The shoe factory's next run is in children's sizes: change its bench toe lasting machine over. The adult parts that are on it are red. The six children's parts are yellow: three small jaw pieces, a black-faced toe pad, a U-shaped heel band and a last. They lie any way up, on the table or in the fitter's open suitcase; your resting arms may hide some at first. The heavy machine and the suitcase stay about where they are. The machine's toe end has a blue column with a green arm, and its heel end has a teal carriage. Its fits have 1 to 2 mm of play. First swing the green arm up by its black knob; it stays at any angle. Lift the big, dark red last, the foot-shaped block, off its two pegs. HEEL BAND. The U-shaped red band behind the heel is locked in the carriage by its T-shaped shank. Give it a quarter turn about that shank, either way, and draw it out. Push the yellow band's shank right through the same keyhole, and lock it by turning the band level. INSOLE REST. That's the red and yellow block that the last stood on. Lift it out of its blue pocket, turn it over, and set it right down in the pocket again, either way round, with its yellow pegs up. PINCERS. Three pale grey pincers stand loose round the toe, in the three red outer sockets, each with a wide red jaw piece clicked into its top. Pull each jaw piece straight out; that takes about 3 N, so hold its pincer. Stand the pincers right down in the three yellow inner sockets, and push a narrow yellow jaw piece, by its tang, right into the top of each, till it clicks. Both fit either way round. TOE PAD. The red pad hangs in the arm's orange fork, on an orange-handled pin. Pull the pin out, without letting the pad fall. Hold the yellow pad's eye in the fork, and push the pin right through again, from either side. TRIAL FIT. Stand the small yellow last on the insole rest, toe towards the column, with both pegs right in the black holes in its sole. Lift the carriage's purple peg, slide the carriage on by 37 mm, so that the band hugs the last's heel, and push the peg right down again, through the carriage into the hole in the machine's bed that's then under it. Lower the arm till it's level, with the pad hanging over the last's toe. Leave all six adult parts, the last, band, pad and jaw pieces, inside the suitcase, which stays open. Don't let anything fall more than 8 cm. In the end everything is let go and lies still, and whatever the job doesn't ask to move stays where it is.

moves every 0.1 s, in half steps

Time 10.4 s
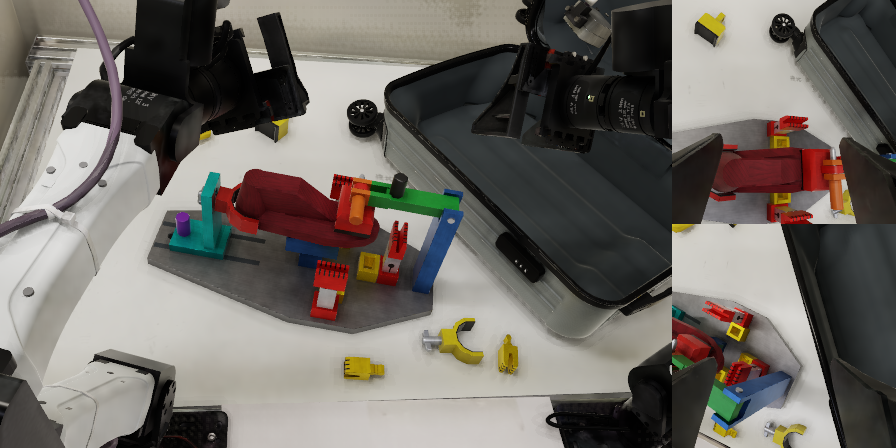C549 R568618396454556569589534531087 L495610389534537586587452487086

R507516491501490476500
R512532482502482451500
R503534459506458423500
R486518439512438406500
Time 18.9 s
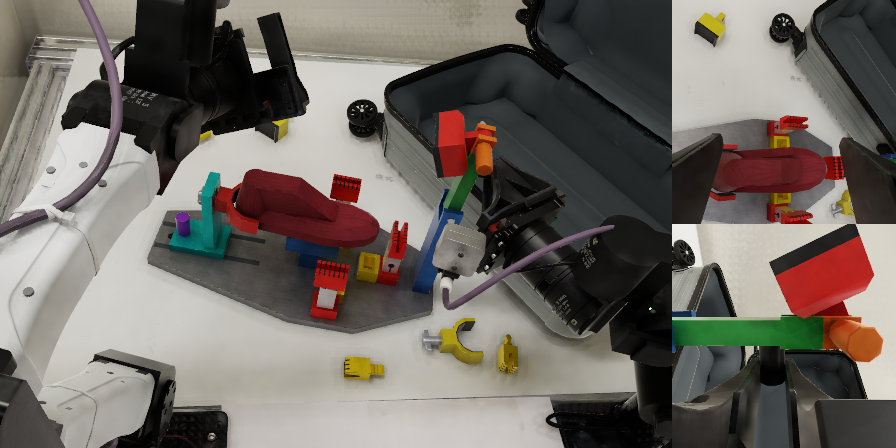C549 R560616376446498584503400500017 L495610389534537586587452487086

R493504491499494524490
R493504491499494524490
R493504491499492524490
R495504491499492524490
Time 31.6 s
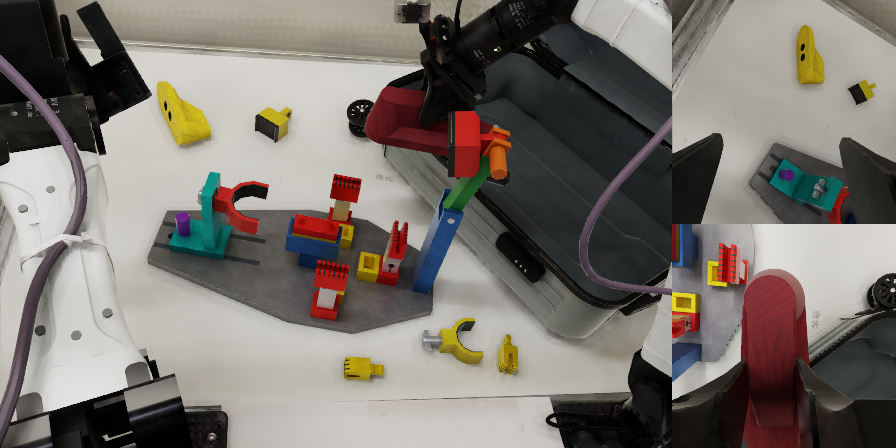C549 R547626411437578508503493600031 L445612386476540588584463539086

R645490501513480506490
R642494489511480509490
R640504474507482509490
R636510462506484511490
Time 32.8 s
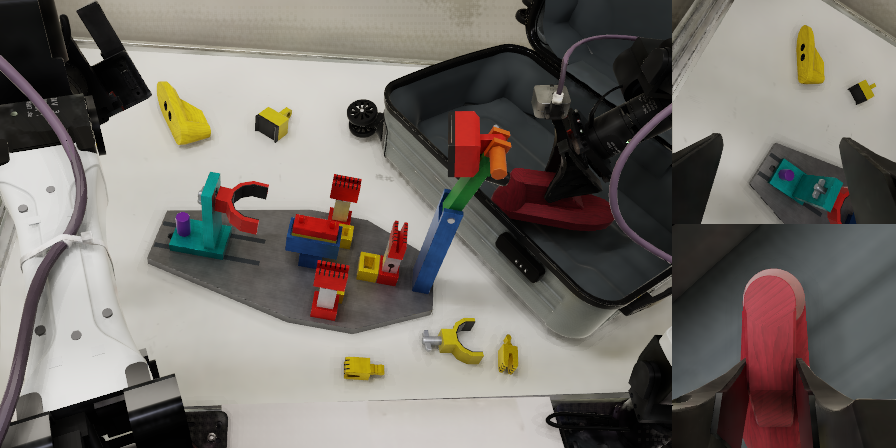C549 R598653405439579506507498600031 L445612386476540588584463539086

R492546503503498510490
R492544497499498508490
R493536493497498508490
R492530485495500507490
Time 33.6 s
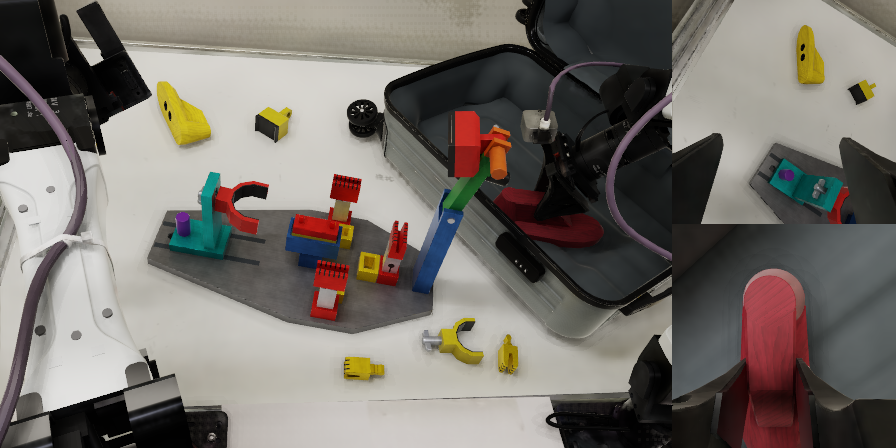C549 R598662405439579505507499600031 L445612386476540588584463539086

R494498489495500507490
R494498489495500507490
R494498489495498507490
R493498491497498506490
R493498491497500506490
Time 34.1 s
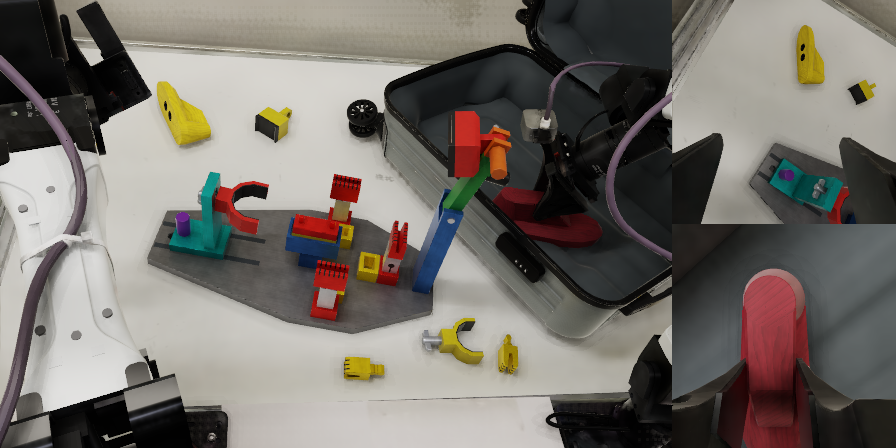C549 R597662405438578505507499600031 L445612386476540588584463539086

R495498493
R497498494
hold
hold
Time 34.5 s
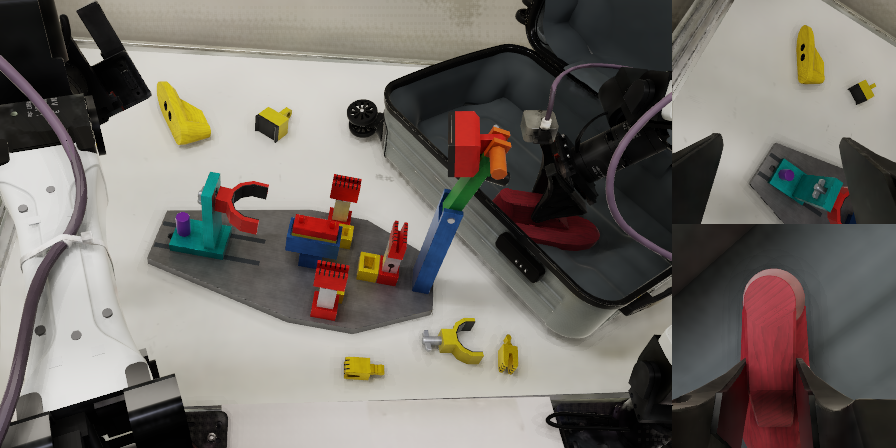C549 R596662404436577504507500600031 L445612386476540588584463539086

hold
hold
R502498502502500500524 L518510502487518510500
R502498502502500500524 L537522503475536521500
R511472494502494500524 L556536495457562538500
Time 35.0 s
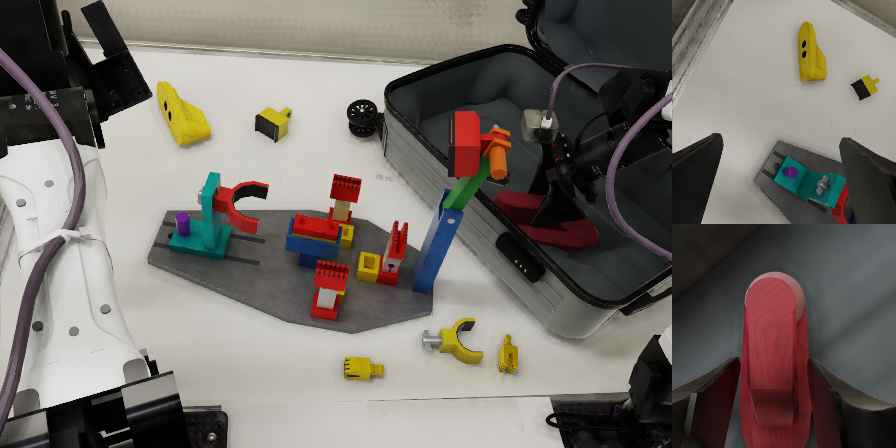C549 R596662404435576504506500600051 L446611385477541588586466538086

R524448487504490497500 L571552485442584552500
R539430487503490496500 L581558469436602563493
R548420494507494495500 L585556457434616567493
R542444500503500496500 L586544448440626566483
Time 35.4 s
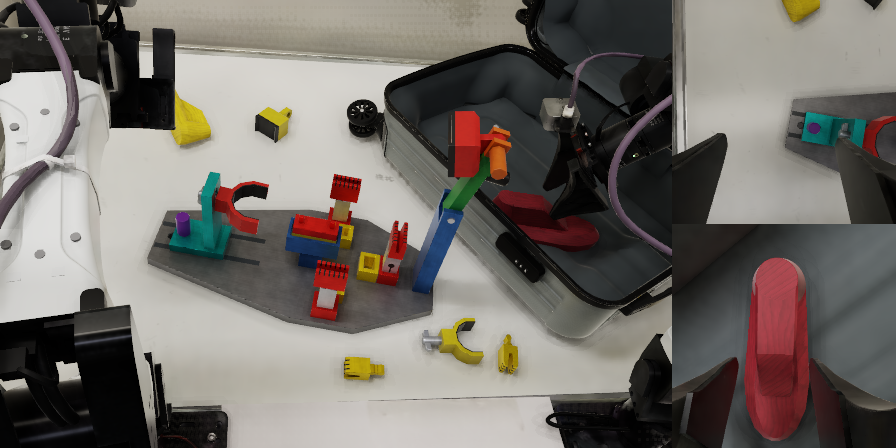C549 R601654403435576503504499600054 L457617386501564577600500498078

R534476502499506496500 L583532445444632564488
R520494501497504496500 L581526441449636559481
R512498502 L580524437452638553488
R508498503 L580522435458640546480
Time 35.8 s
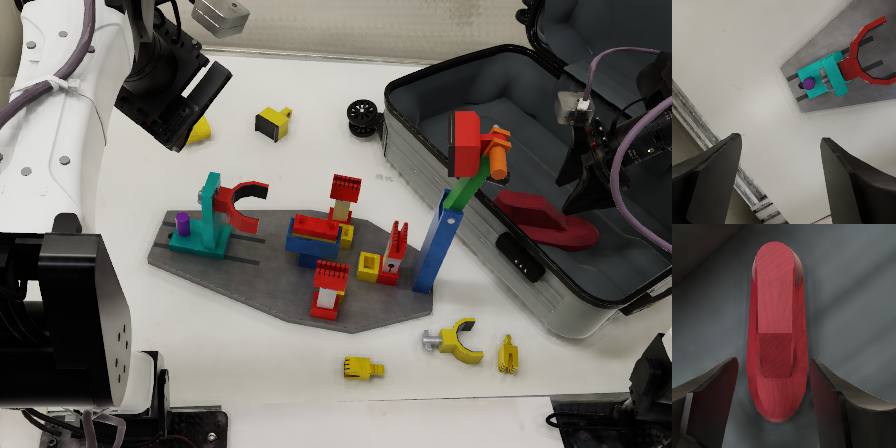C549 R603652403435576504506500600054 L468618382520582554577521440056

R506498503 L580520435461642539487
R506498503 L583524443463636529487
R507498505 L586526450467630523495
R507498505 L579546455468610514500
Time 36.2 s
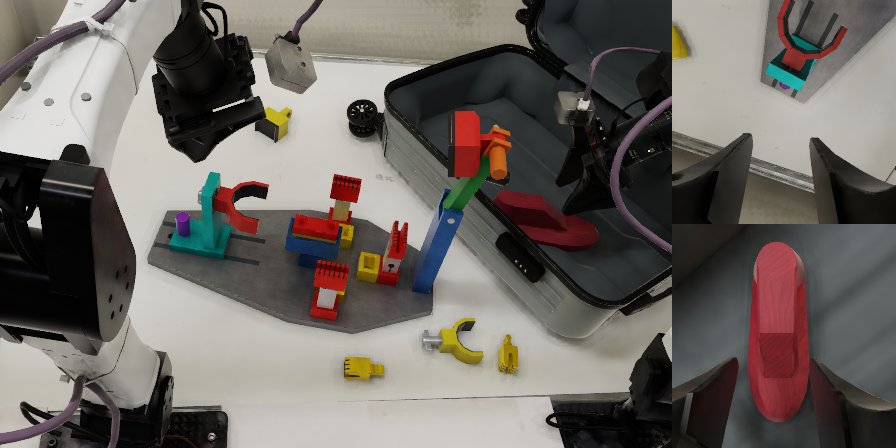C549 R603652403435576504506500600054 L480620379530592526524519405042

R507500505 L571562460467592510500
R506502503 L561576472474564505500
R506506499 L556584485480544503500
R506506499 L544586482482524500500
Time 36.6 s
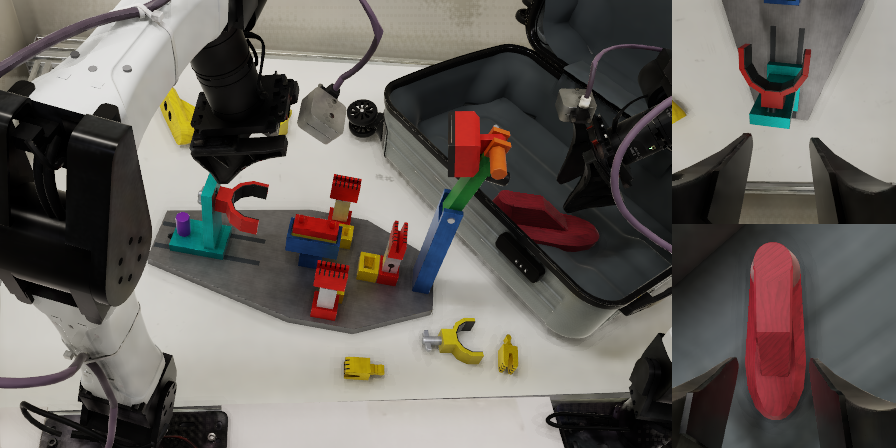C549 R604652404435576504506499600054 L488629378529595508493510401042

R504506499 L534582485482512500500
R504506499 L524572483484506500500
R504504499 L517568478484504500500
L512560468482504502500
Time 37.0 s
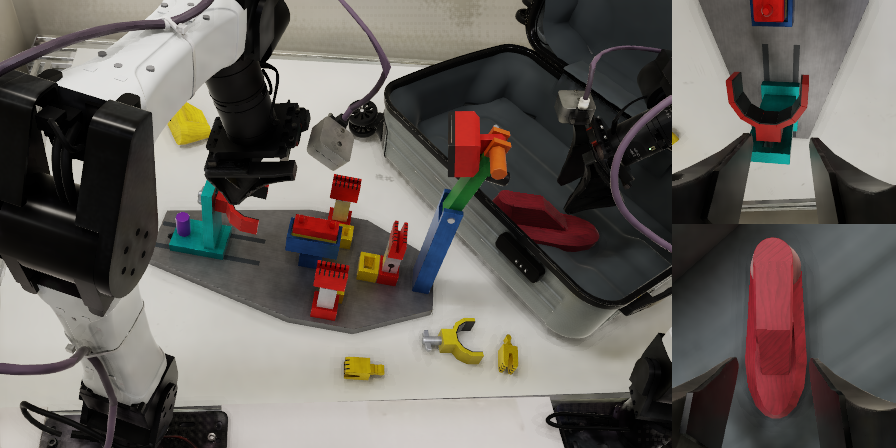C549 R604652403436577504506500600054 L490638378529596504489507401042

L507552463482504504500
L505538465482504504500
L504530469484504502500
L500522472486502502500
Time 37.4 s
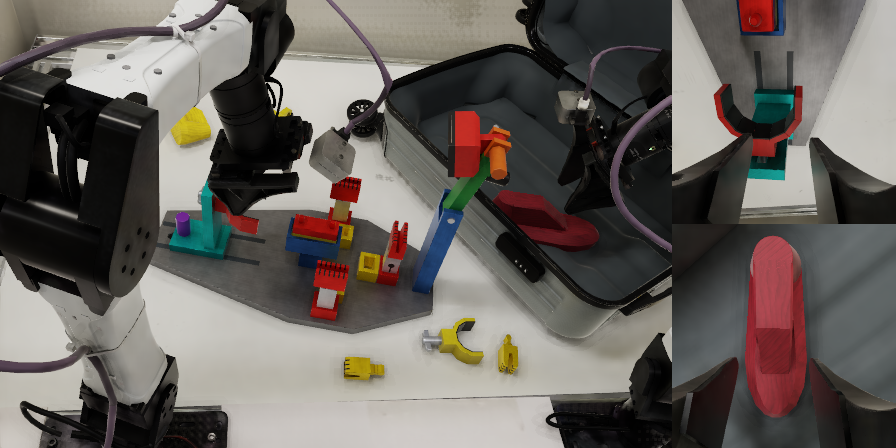C549 R604652403436577504506500600054 L491641377528596502488505401042

L500522472486502502500
L500520470486502502500
L500520470486502502500
L500518472486502502500
